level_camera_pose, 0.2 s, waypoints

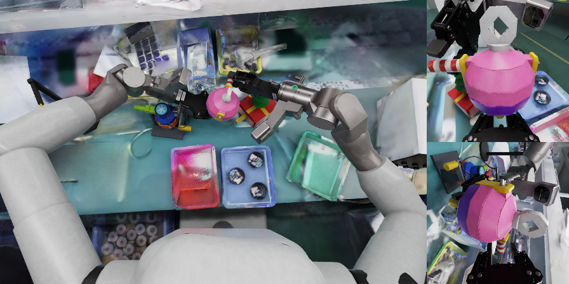R 39 585 345, -82 29 49, -29 -95 8, 35. L -12 678 287, 90 36 -25, -26 0 -96, 20. Camera 855, -3 96 27, 100 4 0
R510646336418529549471405508035 L497669322590536475474500404020

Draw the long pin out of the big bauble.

R509647337418529549471405508036 L497669322590536475474500404000
